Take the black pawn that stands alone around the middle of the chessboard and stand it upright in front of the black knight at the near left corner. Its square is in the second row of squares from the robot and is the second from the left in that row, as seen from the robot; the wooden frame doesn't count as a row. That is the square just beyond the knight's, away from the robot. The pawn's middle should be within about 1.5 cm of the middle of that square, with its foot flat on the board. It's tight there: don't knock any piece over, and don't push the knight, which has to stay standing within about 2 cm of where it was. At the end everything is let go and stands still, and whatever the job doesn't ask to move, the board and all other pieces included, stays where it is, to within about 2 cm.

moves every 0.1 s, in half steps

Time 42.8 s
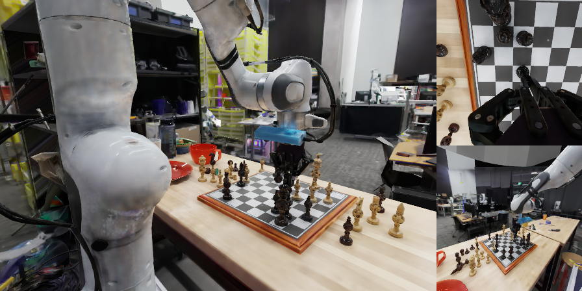C514 R555574413501600501432500573009e474451347

R500438498
R497446496
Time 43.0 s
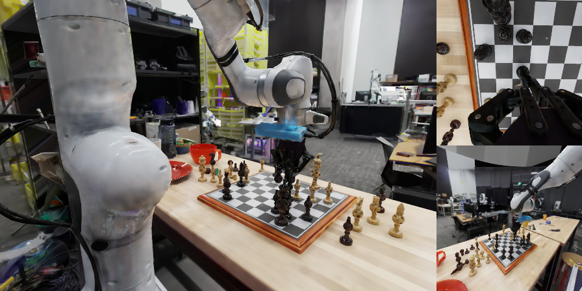C514 R556571413501600501432500573009e473450346

R495458493
R495472493
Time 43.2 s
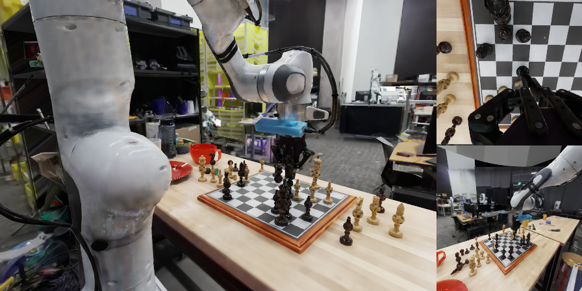C514 R556569413502600502432500573009e472450345

R495480493
R495484493
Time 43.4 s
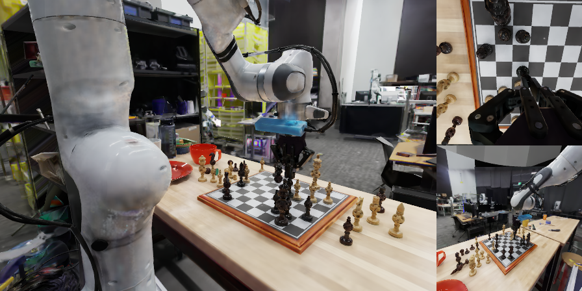C514 R555568413501600501432500573009e472450345

R497484496
R499488496
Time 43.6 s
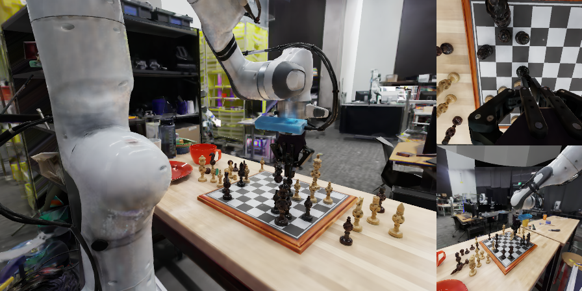C514 R555567413501600501432500573009e471450344

R500492498
hold
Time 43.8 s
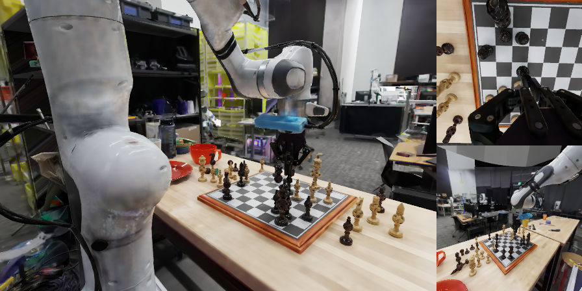C514 R555566413501600501431500573009e471450344

hold
hold
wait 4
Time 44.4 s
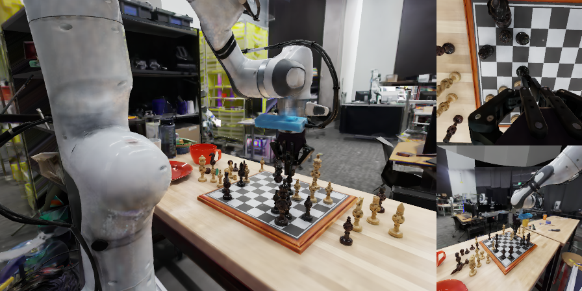C514 R555566413501600501431500573009e471450344

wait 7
R481500508
R459498517
R434496528
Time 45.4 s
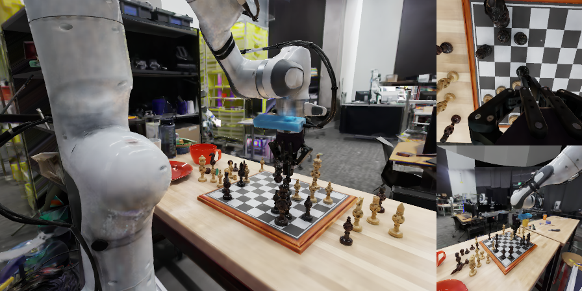C514 R553566414501600501430500572009e471450344

R411494531
R408490526
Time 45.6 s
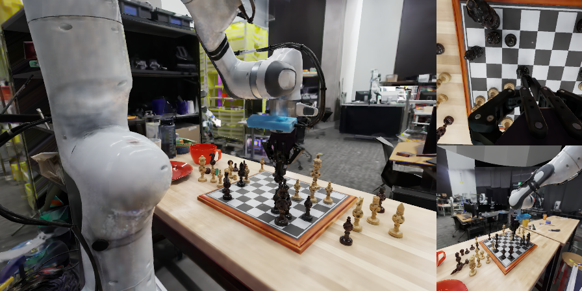C514 R548567418500600500430500571009e469450344

R402488524
R400490521502506500492
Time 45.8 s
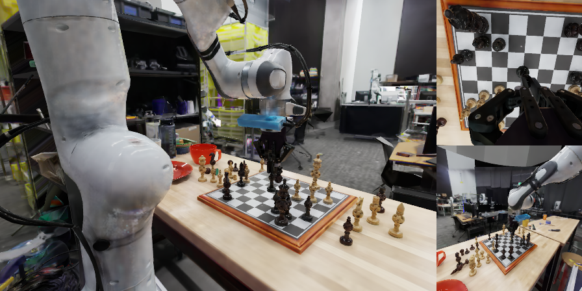C514 R542566420501600500430501571009e467449343

R407492518502506500492
R405496520502506500492
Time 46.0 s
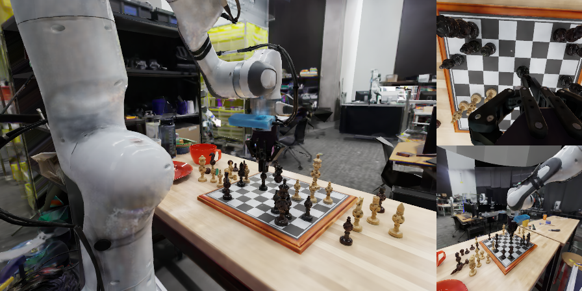C514 R536566422501600499430501571009e465449342

R402500522504506501492
R407502520504506501492
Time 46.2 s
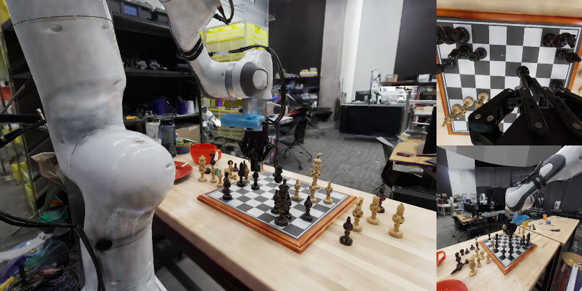C514 R530567425501600499429502571009e463449341

R415508517504508501492
R430510513506508501492
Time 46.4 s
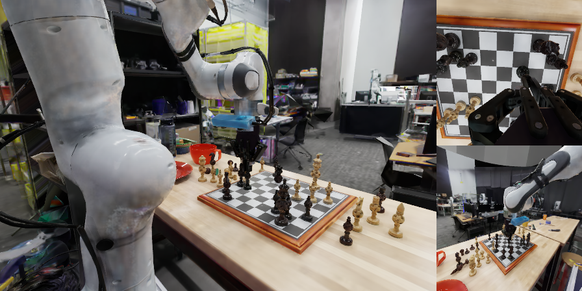C514 R524568426501600498429502571009e462449341

R442512511506508501492
R461508507506506499492
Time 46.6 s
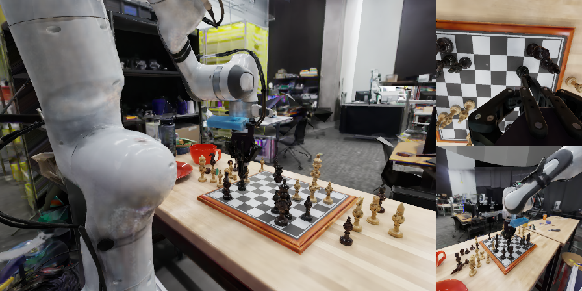C514 R521569427500600498430502571009e461449341

R469510506506506499492
R473512505506506499492
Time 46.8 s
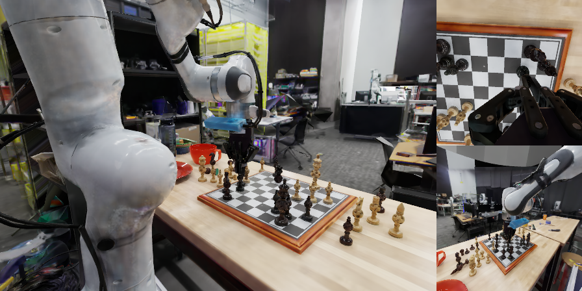C514 R519569428500600498430502571009e461449341

R475514505508506499492
R477514505508506499492
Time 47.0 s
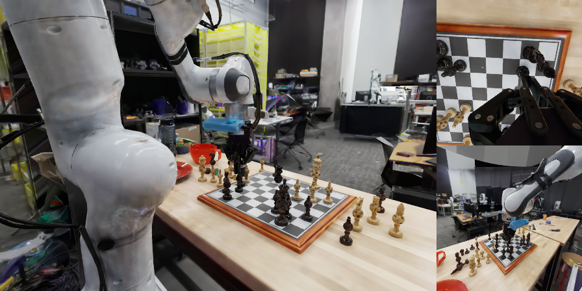C514 R518570428501600498430502571009e461449341

R479516505506506501492
R481516504506506501492
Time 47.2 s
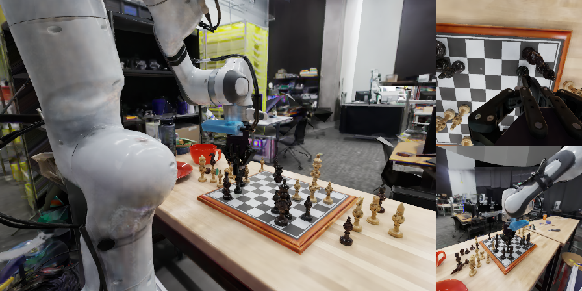C514 R518571428501600498429502571009e461449341

R485516504506508501492
R487516506506508501492
